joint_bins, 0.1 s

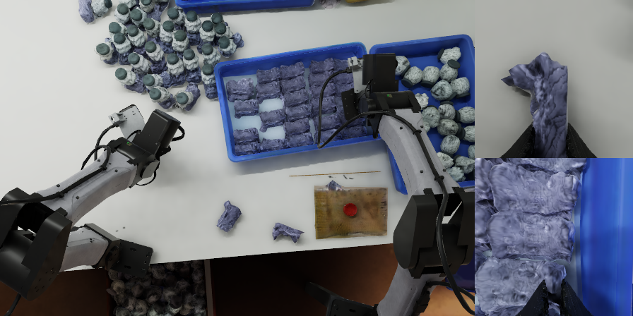R joints 18 127 97 -36 6 -10, 499 -165 50, 42 2 -91, 40 -90 17, 11. L joints -15 84 34 -24 -26 -57, 270 311 24, 36 35 -87, 71 -71 1, 18. Camera 97 30 952, 20 5 -98, 26 -97 0

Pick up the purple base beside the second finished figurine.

127 124 118 139 127 127 0 128 128 128 128 128 128 27
